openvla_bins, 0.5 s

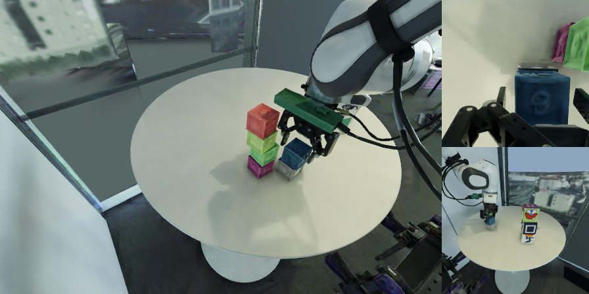R 204 16 579, -14 78 62, -65 -54 54, 82. Camera 518, -2 -69 -72

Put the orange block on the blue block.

125 78 76 133 132 123 255
